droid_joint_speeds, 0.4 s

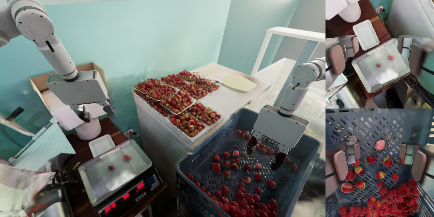R joints 21 61 -43 -65 119 74 76, 508 -478 208, -3 -7 -100, -80 -59 7, 100. L joints -19 65 -6 -78 95 -96 118, 603 301 392, 37 5 -93, 14 -99 0, 100. Torso joints 362. Base. Camera 60 0 874, 78 1 -62, 1 -100 -1

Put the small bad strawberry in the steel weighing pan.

[0.00, 0.00, -0.02, -0.03, 0.00, -0.06, 0.30, 0.06, 0.00, 0.00, 0.00, 0.00, 0.00, 0.00, 0.00, 0.01, 0.000, 0.000, 0.000, 0.000]
